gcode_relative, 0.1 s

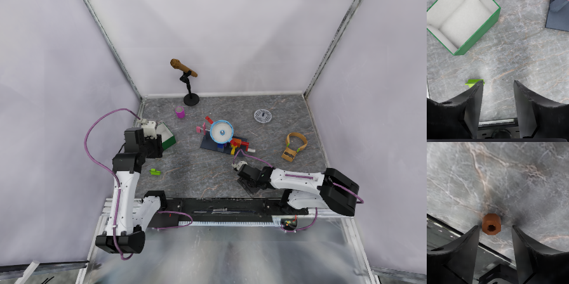R 96 -147 17, 25 18 -95, 66 -75 3, 45. L 216 296 236, 71 -6 -70, -9 -100 0, 39. Camera -173 0 971, 50 5 -87, 1 -100 -5

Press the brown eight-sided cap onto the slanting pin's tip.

T1 G91 G1 X0.2 Y-0.4 Z-0.2 A0.0 B0.1 C-0.3 S45.5
T2 G91 G1 X0.0 Y0.0 Z0.0 A0.0 B0.0 C0.0 S40.3
